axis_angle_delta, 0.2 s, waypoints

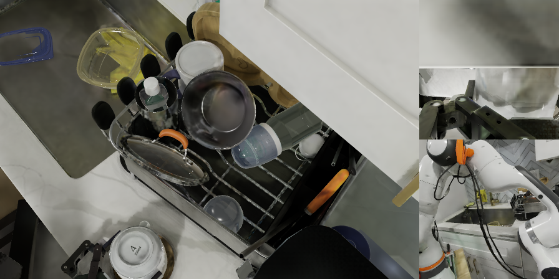R 598 -133 57, 75 67 0, -67 75 0, 87. Camera 692 -313 780, 3 46 -89, 100 -7 0

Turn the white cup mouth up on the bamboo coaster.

position: -0.1 0.0 -0.2; rotation: 0.03 0.64 0.77 0.7; gripper: 8.7
